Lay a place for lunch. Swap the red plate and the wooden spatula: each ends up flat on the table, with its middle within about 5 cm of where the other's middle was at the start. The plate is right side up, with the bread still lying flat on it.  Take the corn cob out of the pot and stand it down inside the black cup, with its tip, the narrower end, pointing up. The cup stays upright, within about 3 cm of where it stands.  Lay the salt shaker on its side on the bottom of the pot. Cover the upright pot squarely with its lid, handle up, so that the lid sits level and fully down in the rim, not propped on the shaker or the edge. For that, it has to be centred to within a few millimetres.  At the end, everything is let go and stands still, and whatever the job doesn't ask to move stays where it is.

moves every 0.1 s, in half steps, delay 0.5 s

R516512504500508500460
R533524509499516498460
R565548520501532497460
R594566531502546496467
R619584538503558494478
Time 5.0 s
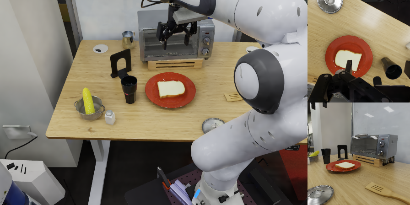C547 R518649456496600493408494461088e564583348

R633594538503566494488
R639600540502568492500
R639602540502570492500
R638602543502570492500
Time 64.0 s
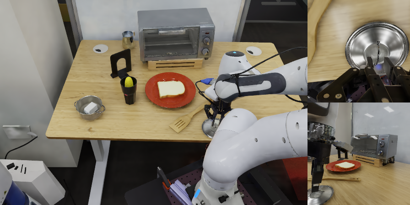C547 R568734432495598482598502480026e612604352

R503502505
R503502505
R502502503
R504502502
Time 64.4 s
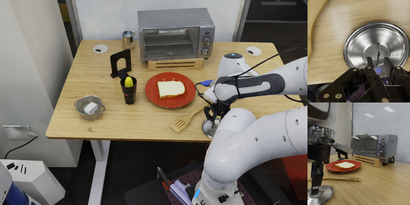C547 R568736431496598482598500481026e612604354

R503502501
hold
hold
hold
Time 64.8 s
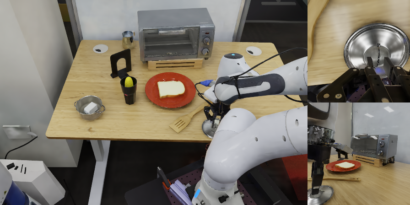C547 R568736432496598483598500480026e612604355

hold
hold
hold
R499500498498498501474
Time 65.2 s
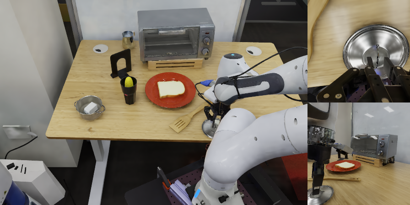C547 R569737432497598483598500480026e611603355

R499500498498498501474
R499500498498498501477
R500500500498498501488
hold
hold
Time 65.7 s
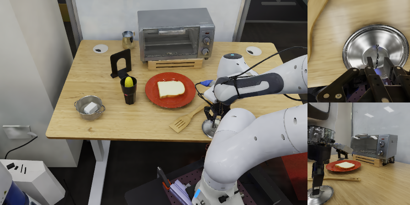C547 R569737432497598483598499480023e611603355

hold
hold
hold
hold
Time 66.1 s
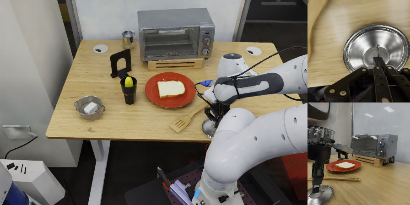C547 R569737432497598483598499480003e611603355

hold
R502482499
R500464500
R480436502500508500498
R459412505503518501498
R418410510506536499498
R383420510507552496498
R359438508506562494498
R346452506505566493498
R340464512505570493498e453460571
R341476513505570493498e433448583
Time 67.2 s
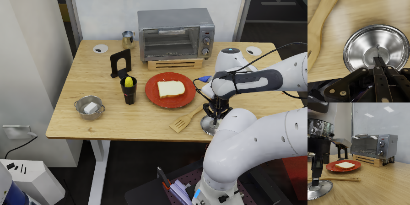C547 R565730433497598483597499476003e610602353

R343486517505572493498
R347492524504572491498
R350496529504572491498
R351500533505570488498
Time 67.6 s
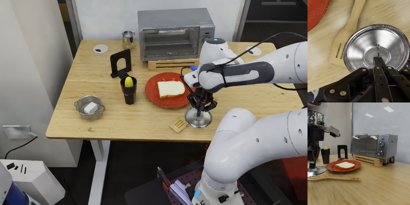C547 R541719436493599488584499446003e607599357

R350504536505570488498
R348506537505570488498
R346508541506570490498
R343508545508572491498
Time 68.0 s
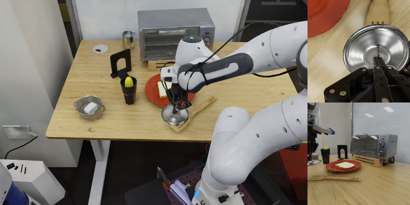C547 R516716437489599492560500420003e596593369

R341508548508572491498
R338510552508572491498
R336510556508574493498
R332512561508574493498
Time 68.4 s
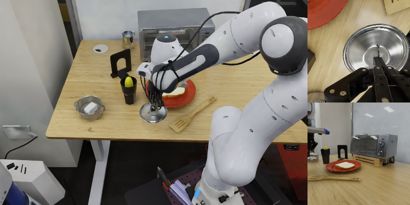C547 R492716439487599495529499404003e575586378

R330514566508576493498
R328516567506576494498
R338518564504572495498e320580477
R348520560501568497498e344586491
